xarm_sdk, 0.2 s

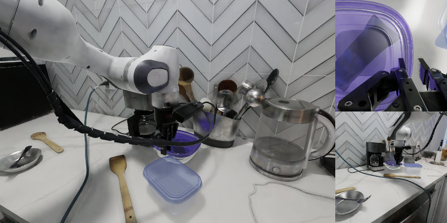R 657 -142 60, -4 -1 -100, -100 3 4, 23. Camera 242 -422 400, 78 51 -36, 53 -84 -3
arm.set_servo_cartesian([657.1, -142.3, 60.3, 177.5, -0.4, -91.7])
arm.set_gripper_position(229)

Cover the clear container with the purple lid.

arm.set_servo_cartesian([655.6, -142.6, 64.8, 177.8, 0.0, -91.7])
arm.set_gripper_position(265)
